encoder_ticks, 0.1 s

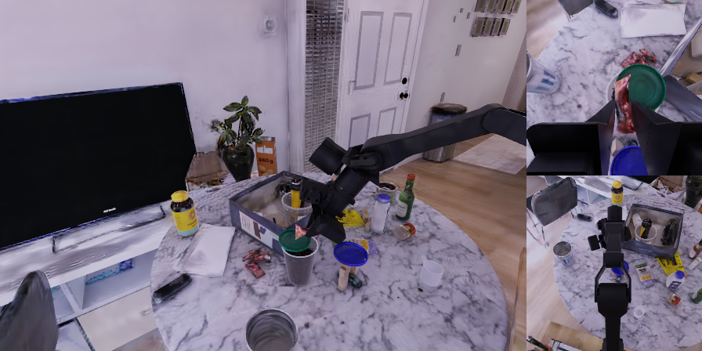R joints 18 116 89 -33 -12 -17, 467 188 184, 41 35 -84, 63 -78 -2, 16. Camera 171 609 582, 66 -62 -43, -70 -71 -5
2252,3366,3065,1675,1913,1849,16

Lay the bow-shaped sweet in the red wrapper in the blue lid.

2183,3301,2903,1744,1854,1807,11
